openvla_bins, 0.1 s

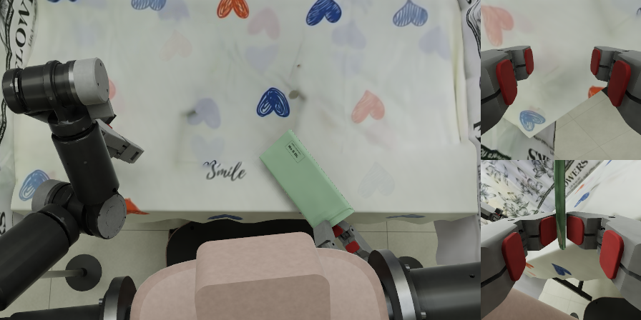R 175 130 1110, -57 -80 21, 58 -21 79, 11. L -259 -46 1105, 8 11 99, 74 66 -13, 90. Camera 1173, 0 -19 -98

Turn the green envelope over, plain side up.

128 127 128 147 154 121 26 128 128 128 128 128 128 215
